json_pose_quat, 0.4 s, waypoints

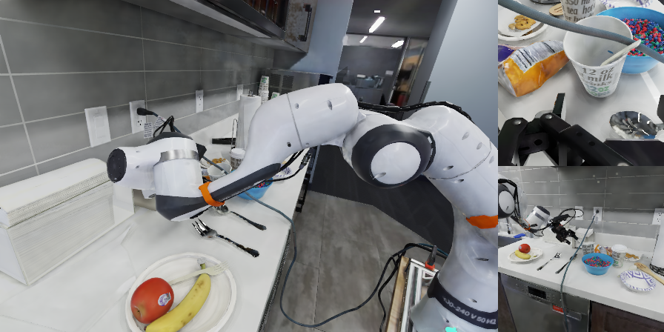R 707 145 113, 16 -87 -46, -99 -15 -5, 89. Camera 202 643 491, 51 -76 -40, -79 -60 11
{"arm": {"position": [0.707, 0.145, 0.113], "rotation": [0.320, 0.641, -0.566, 0.408], "gripper": 0.089}}

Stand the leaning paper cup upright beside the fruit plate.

{"arm": {"position": [0.711, 0.130, 0.094], "rotation": [0.334, 0.662, -0.522, 0.421]}}
